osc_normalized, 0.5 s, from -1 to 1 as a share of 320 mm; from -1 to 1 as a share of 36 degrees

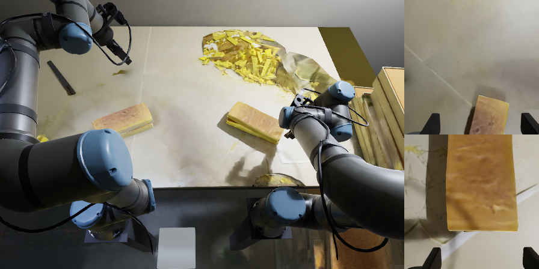R 351 -445 119, 15 21 -97, 83 -56 0, 87. L 527 245 375, 27 -25 -93, -76 -65 -4, 88. Camera -187 -28 988, 51 -3 -86, -2 -100 2

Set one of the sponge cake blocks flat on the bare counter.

[0.000, 0.000, 0.000, 0.000, 0.000, 0.000, -0.99, 0.123, -0.648, -0.349, 0.096, 0.052, -1.000, -1.00]
